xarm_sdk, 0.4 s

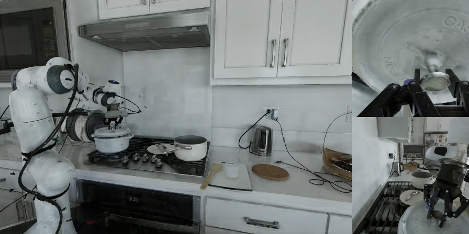R 360 478 197, 3 41 -91, -100 8 1, 37. Camera 52 -815 476, 54 83 -16, 84 -55 -1
arm.set_servo_cartesian([360.1, 477.6, 197.1, 179.5, 24.3, -95.1])
arm.set_gripper_position(364)

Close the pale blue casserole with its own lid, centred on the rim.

arm.set_servo_cartesian([356.7, 477.2, 188.4, 179.8, 24.5, -93.8])
arm.set_gripper_position(198)
